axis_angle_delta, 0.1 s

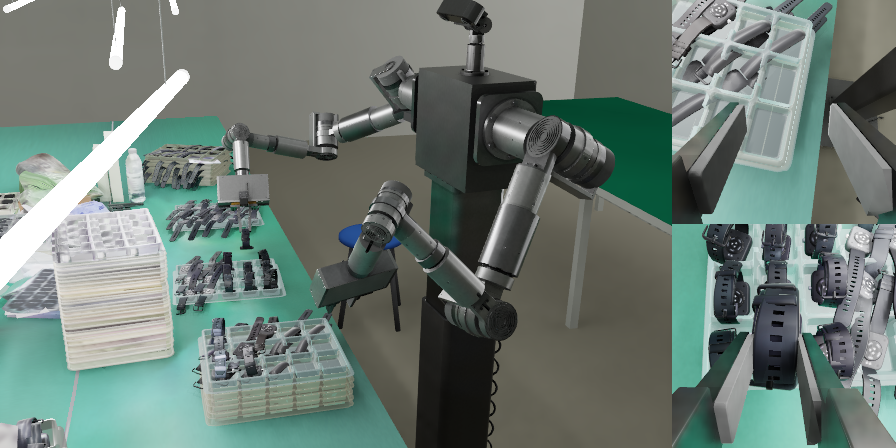R 489 -424 134, 11 56 -82, 98 -21 -1, 19. L 465 329 229, -1 -64 -77, -99 -10 9, 40. Camera 936 1619 903, -32 -88 -34, -94 34 0

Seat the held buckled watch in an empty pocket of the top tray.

right position: 0.3 0.7 0.0; gripper: 1.2
left position: 0.0 0.0 0.0; gripper: 3.8
